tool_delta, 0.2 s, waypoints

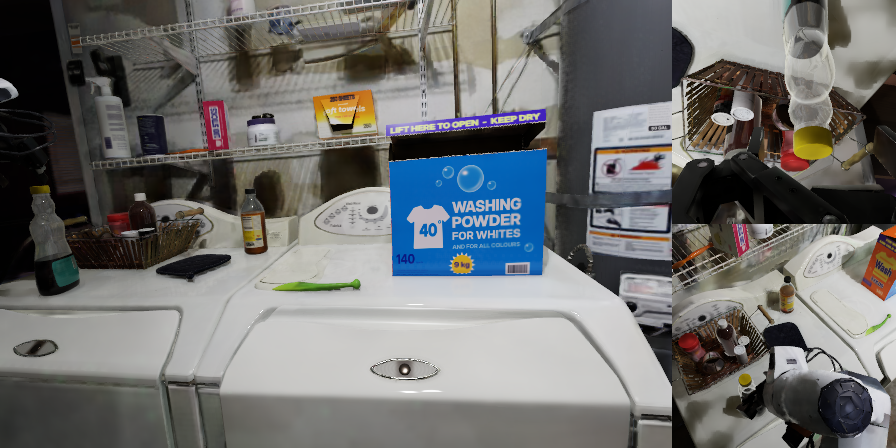R -667 1 780, -1 81 58, -100 3 -6, 76. Camera 250, -1 17 99, 100 7 0

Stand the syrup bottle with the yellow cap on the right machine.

R500503533497501501499
